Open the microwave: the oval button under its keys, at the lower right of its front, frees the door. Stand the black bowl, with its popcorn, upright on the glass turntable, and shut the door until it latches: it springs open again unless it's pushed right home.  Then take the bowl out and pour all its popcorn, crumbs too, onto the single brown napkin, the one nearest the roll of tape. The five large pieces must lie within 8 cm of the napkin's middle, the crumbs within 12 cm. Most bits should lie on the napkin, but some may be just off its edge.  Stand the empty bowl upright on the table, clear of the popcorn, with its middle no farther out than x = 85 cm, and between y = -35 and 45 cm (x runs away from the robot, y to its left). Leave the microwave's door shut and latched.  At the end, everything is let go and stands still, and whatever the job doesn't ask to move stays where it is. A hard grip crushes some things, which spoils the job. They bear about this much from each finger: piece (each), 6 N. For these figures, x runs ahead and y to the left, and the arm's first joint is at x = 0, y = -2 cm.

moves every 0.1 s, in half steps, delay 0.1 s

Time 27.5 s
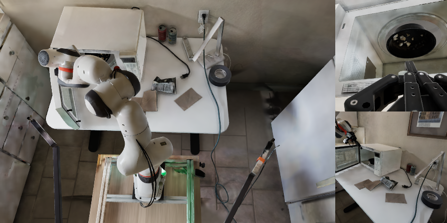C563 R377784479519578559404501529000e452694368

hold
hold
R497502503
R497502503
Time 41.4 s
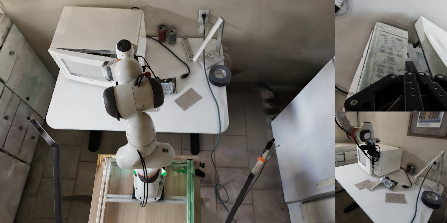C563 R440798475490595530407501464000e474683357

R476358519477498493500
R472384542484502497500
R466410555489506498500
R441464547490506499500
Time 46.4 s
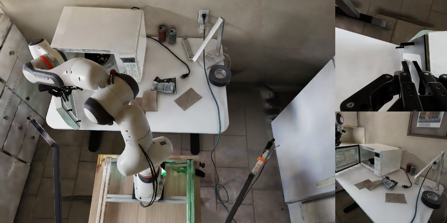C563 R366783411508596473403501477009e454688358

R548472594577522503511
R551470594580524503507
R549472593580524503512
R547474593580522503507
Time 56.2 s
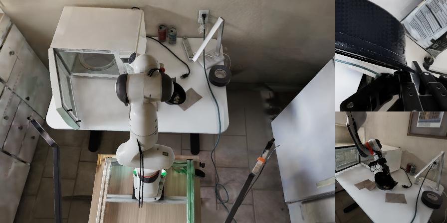C563 R506824467559580511457520588012e481692373

R502496489
R502496491
R501494493
R501494496
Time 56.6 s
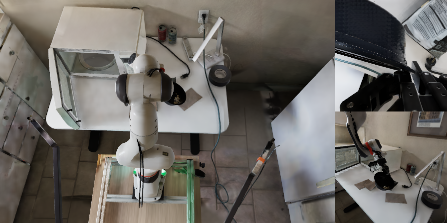C563 R506824466559580510457521588012e481692373

R500494497
hold
hold
hold
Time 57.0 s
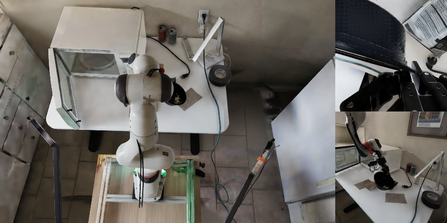C563 R507823466559580510458521588012e481691372

hold
R499504504
R499502504
R499502504
R499502504
R499502504
R508510509495504515490
R518516516491510529490
R533524526486512546490
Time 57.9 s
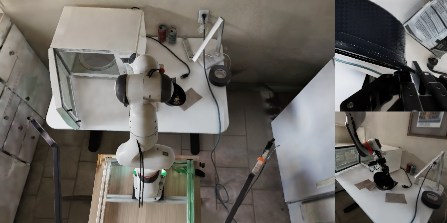C563 R506824465557582508459520589012e482691372

R547528538483512557490
R554536544484512565490
R552542547482512569490
R553544548487514576490
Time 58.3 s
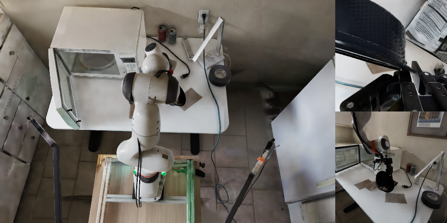C563 R513825466532595496464516592012e489693373

R556542548489516580490
R558538542489516580490
R556532543490516579490
R543526539494512566490
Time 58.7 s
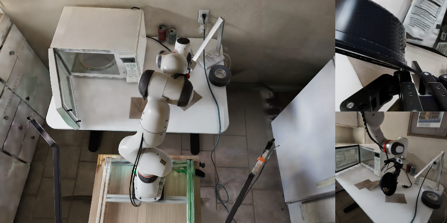C563 R523829470494599490471508595012e503700377

R528522538496508554490
R514516533499504541490
R505510528500502534490
R503506521501502527490
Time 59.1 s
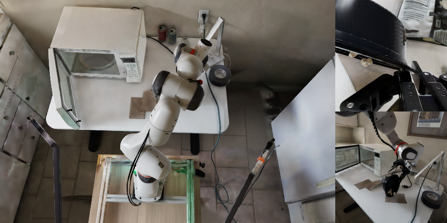C563 R529832473470595489476504597012e514710381

R505502515501502527490
R509500511502502525490
R513500509502502525490
R516502509502502525490
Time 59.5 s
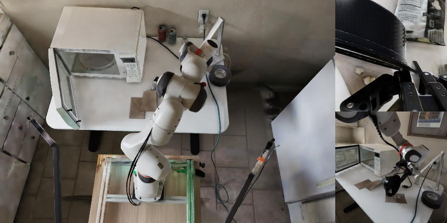C563 R530832474461592490479501598012e518714382

R516502509501502527490
R516502509501502527490
R516502509503502527490
R516502509503502527490
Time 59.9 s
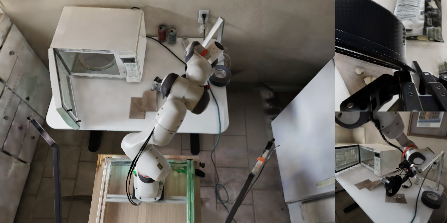C563 R533832474453588491481500598012e522718382

R518500507504504530490
R529496506504508541490
R540494506507512551490
R549494505508514555490
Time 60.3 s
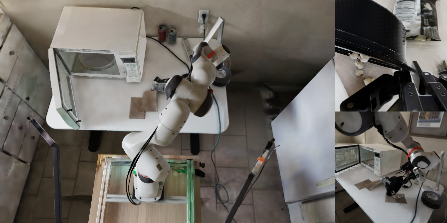C563 R535832474442581493485498599012e527724382

R553496506511514554490
R538498509510510540490
R522500511509504526490
R508498512507500517490
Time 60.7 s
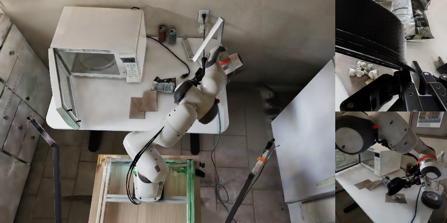C563 R542831473426567500493493600012e535735380

R500494513504498511490
R499492510503498508490
R502494504502498507490
R504498501
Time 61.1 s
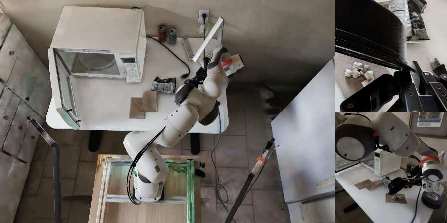C563 R542831475424565501493491599012e536739381

R504502498
R504504498
hold
hold
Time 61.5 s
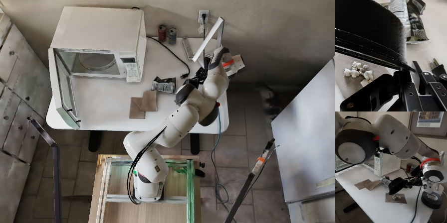C563 R542831475422563501493490599012e536741381

R500496497
R500496497
R500498497
R498498496
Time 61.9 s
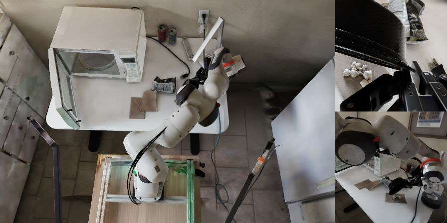C563 R542831475422563501494490599012e537742381

R498498496
R498498496
R498500496
R498500496
R498500496
R498500496
R498500496
R485484495497496485490
R473470498498490469490
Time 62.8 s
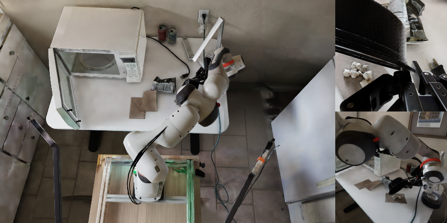C563 R542831475422563501493490599012e536740381

R455448501496484446490
R435430502493478428490
R423434492495478414490
R422444480497478408490
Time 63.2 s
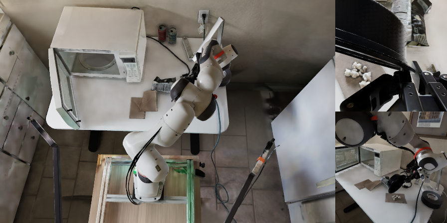C563 R535824477438578494482494598012e528726381

R426462460501478403490
R432474450505480402490
R440488438508484404490
R444494433510486408490
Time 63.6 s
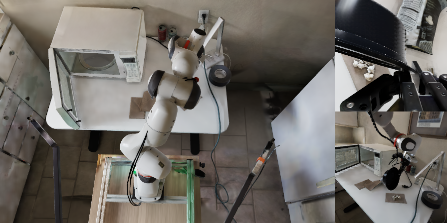C563 R522819475483598487468507595012e508703378

R451502431512492415490
R455508432514494420490
R461518432516498424490
R461526432516500426490
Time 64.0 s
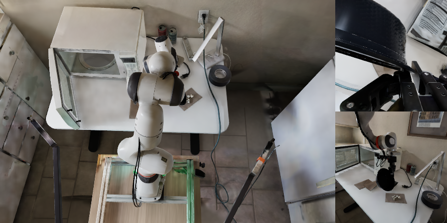C563 R515820464530595488468521592012e491692372

R461536429519504426490
R463542423519506426490
R464548416518510421490
R462556415518510415490
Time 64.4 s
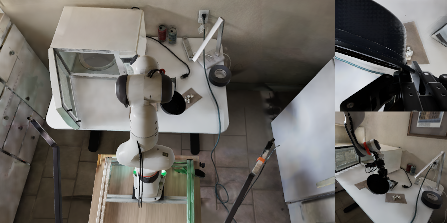C563 R510826449565576493479527594012e480691372

R467562437517508428490
R470570461513504442490
R484570491510502464490
R495566512508502478490
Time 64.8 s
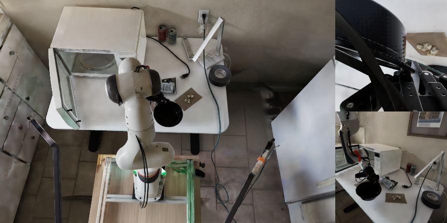C563 R504834434587549494492527596012e470698380

R501558527506502490490
R501552533505502494490
R498538533504502495490
R492528530
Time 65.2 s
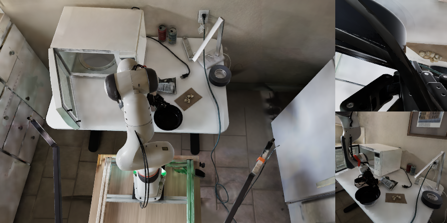C563 R505841433590544493495526596011e467705386

R491520529504500498529
R491516526504498498529
R491514526504498498527
R492512522504498498518
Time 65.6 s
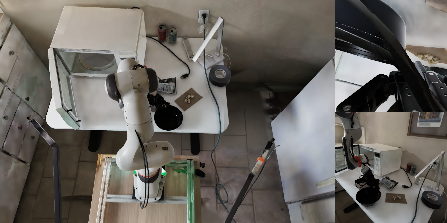C563 R505843435590544493495526597026e466707388

R476498516503500497509
R461480511
R440456509
R424440503
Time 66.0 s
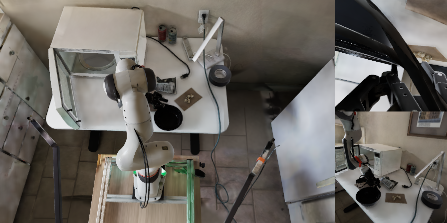C563 R502842438591542495494524597040e464708388

R398416502498502506500
R381396500497500510500
R358386496499496520494
R343384489499494528494
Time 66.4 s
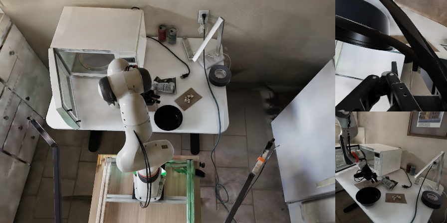C563 R487833440591542496494521598039e460705384

R334390481501492535491
R332394474501490538495
R333400473503490539490
R333406473504488541494
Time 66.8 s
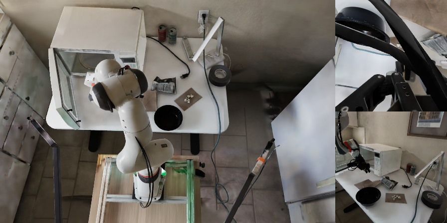C563 R461819440583556502487516598028e458696373

R331410476503488542491
R328414479505486544495
R330418483505486544489
R331420484505486544494
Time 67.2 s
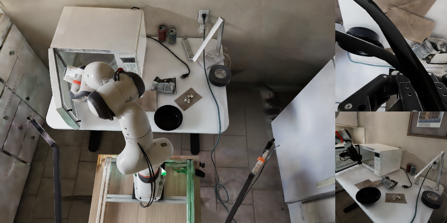C563 R434806437571569509480508598017e457689363

R361432486503488537493
R387446490502490531500
R434468494499492523500
R466484497497494516500
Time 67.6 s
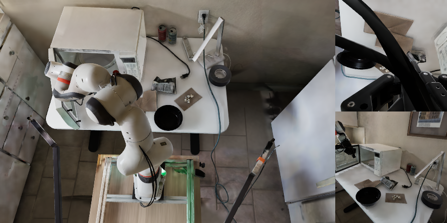C563 R413796436560579515475500597009e456687358

R487494497495496512500
R494496498495496509500
R495496496495496509500
R495496496495496509500
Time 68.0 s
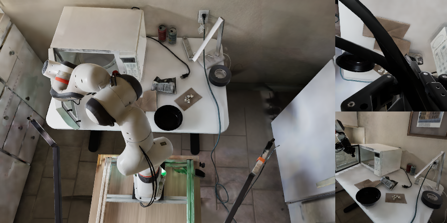C563 R411796436558580516474499597009e456687357

R497494497496496507500
R503492497
R504496495
R504500493
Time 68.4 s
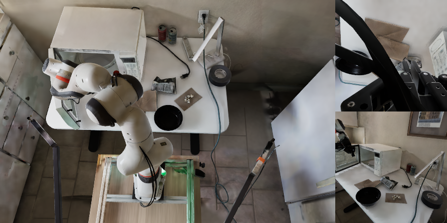C563 R410795436554582515473500596009e457686357

R502502494
R501502496
hold
hold
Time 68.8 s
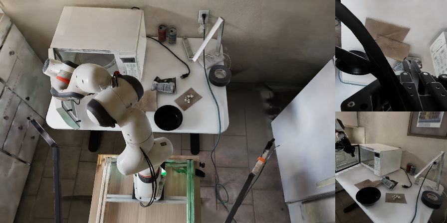C563 R410795435554583515472500596009e457686356

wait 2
R473488498497496510500
R446476496490492521500
R403452490479484540500
R370430488473476553500
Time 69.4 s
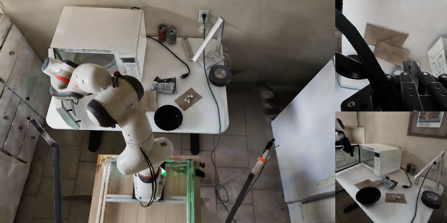C563 R406794434548587514470501595009e458685355

R348414490469472563495
R339410491467470566495
R335412490465468568494
R332418490464468569500
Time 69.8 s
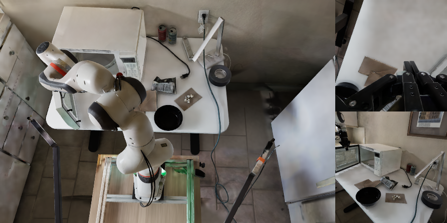C563 R383782431516599504457504590004e460683352

R326428487465468565500
R320436485466470561500
R315464476472478545500
R310488469480484530500
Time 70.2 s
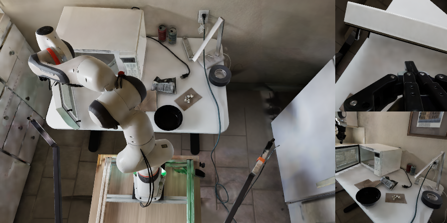C563 R360768427483598489443500582002e459685355

R333524467484490515498
R354548467489496506498
R406586480492500501498
R450614494494504498498
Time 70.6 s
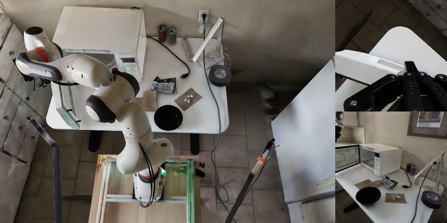C563 R338769421473595482437498578002e453690362

R500610506495504496498
R536596510497504495498
R573564510503498490498
R600536507508492488498
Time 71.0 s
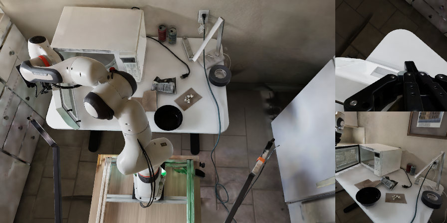C563 R336782421473594480438499579002e451693366

R635516505513484482498
R666508506518476476498
R697506519523472473498
R719506530525468468498
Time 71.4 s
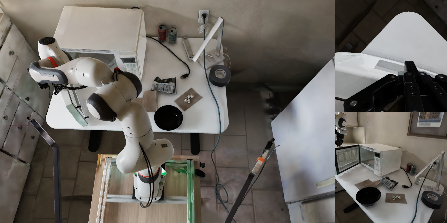C563 R352785424479596484432498573002e456689362

R723506547525468468498
R719504559525468468498
R700504572523470473498
R681504582522470474498
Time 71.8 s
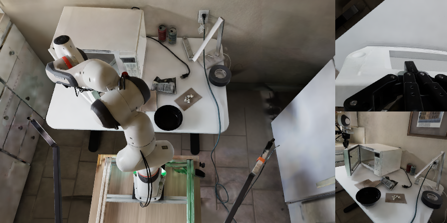C563 R382785434493600495421497562002e464683352

R653504589521472479498
R629504595521474481498
R605504593519478484498
R589504590516480487498
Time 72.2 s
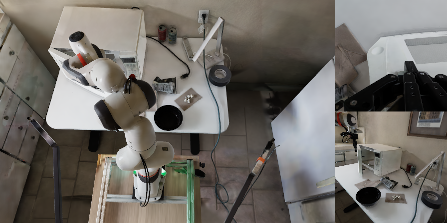C563 R405785448502600506414499551002e468681349

R573506587515482489498
R562508588513482490498
R552510590511484491498
R544512593508486491498
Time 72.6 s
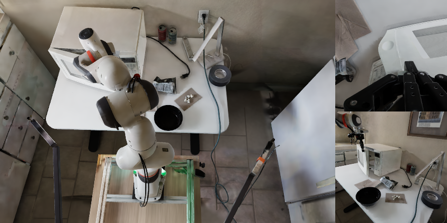C563 R417784460505599515410498544002e469681351

R536512597507488492498
R527514600502492494498
R517514597501494496498
R510514593
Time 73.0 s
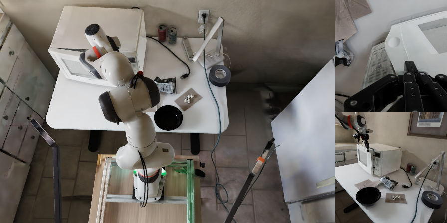C563 R424784471506598519408498540002e470683356

R504516588
R502514589
R504512596
R505510602
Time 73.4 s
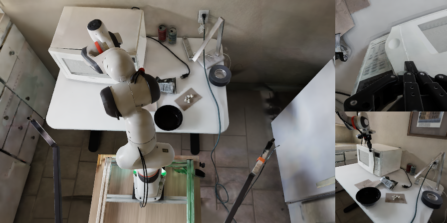C563 R424784477506598518408499539002e470685361

R503512592
R501512575
R499508544505498497499
R498508517507498498499
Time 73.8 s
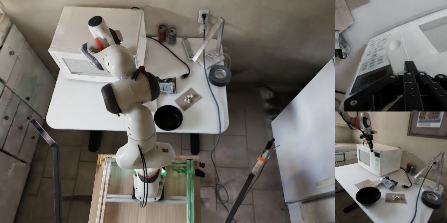C563 R425785480507599516408500539002e470687365

R498508517507498498499
R498508517507498498499
R500506516505498497499
R501506517505498497499
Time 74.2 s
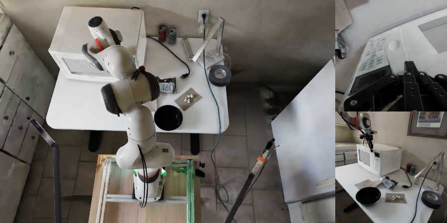C563 R424785480506598517408500539002e470687365

R501506517505498497499
R501506517505500497499
R501504517
R501504517
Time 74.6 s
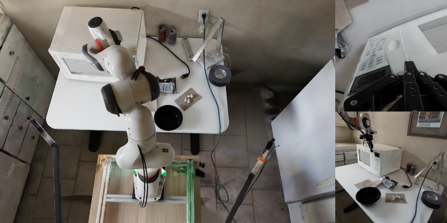C563 R424785480507598517408500538002e470687365

R501504517
R501504517
R501504517
R501504517
R501504517
R501498477
R503492439
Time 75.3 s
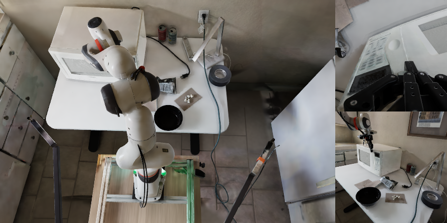C563 R424785480507598518407500538002e470687364

R509466392503502497540
R517442348500504497540
R517430346498504499540
R520432357498504499540
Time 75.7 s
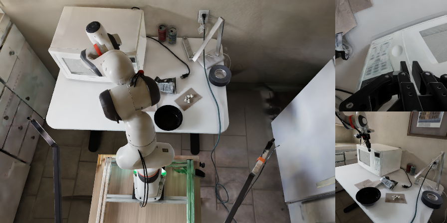C563 R424781471507598520407499537018e470683355

R520456394497504497540
R516482426494504498540
R511502451491502498540
R505510467489502498539
